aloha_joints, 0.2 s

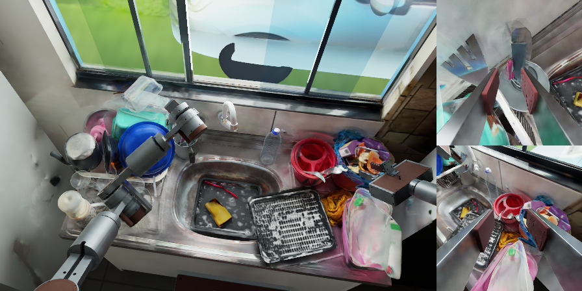R joints -36 24 58 -116 85 68 3, 538 -357 321, 58 49 -65, 64 -77 -1, 41. L joints -142 -90 135 -73 -16 95 -6, 728 263 170, 44 6 -89, -51 -80 -31, 27. Camera -7 43 1299, 50 7 -86, 14 -99 0
[-2.486, -1.568, 2.349, -1.277, -0.275, 1.650, -0.102, 0.32, -0.634, 0.425, 1.008, -2.030, 1.492, 1.181, 0.045, 0.49]

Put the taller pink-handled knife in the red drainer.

[-2.484, -1.569, 2.352, -1.273, -0.270, 1.645, -0.104, 0.31, -0.634, 0.425, 1.008, -2.030, 1.492, 1.181, 0.045, 0.50]
